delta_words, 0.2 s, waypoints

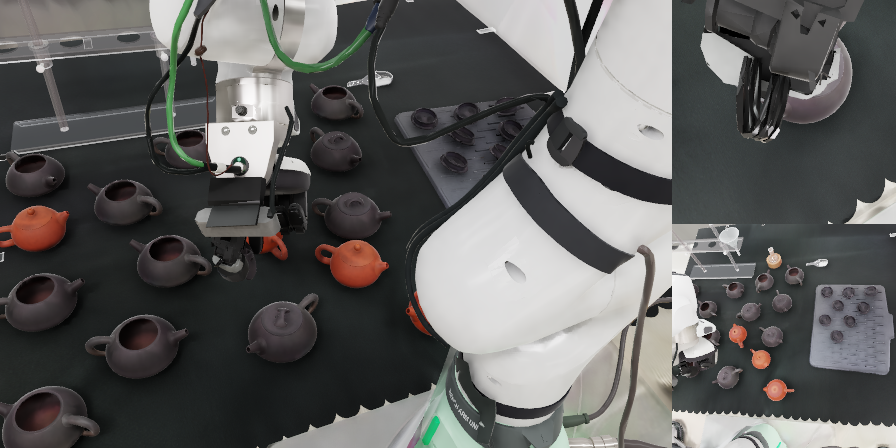R -91 570 513, -6 94 -34, 20 34 92, 54, tips -13 -77 261, -14 1 267, -38 -48 187, -55 -49 184, -73 -50 175. Camera 724, 2 70 71, 100 -4 0

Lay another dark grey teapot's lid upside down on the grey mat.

R right 80 away 40 tipaway 6 ccw 5 tipleft 13 close 20
